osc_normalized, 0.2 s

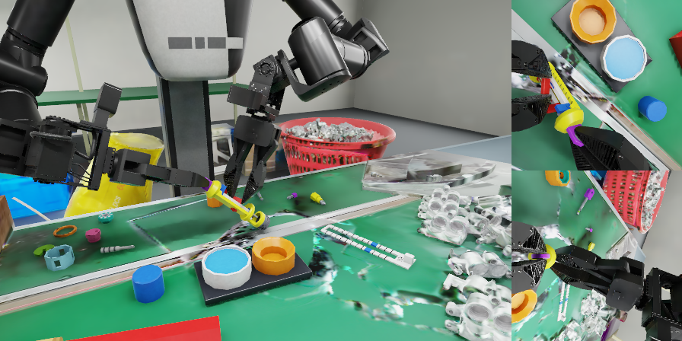R 280 -80 134, -5 92 -39, 93 19 31, 6. L 289 -9 95, 5 -35 -93, -74 -64 20, 21. Camera 835 -222 366, -85 39 -34, 42 91 -2

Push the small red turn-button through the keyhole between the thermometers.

[-0.002, -0.001, -0.001, 0.000, 0.000, 0.000, 1.00, -0.005, -0.006, 0.004, -0.007, 0.006, -0.007, 0.87]
